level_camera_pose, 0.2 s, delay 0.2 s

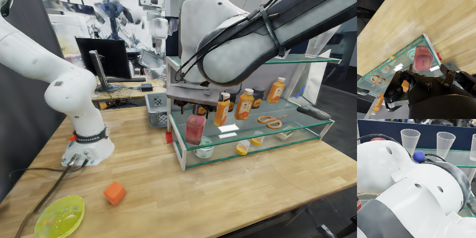R 69 275 446, 8 97 24, -95 0 30, 89. Camera 537, 1 55 84, 100 -3 0
R517569362508597524405500530089

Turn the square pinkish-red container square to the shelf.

R518574362508597524405500533089
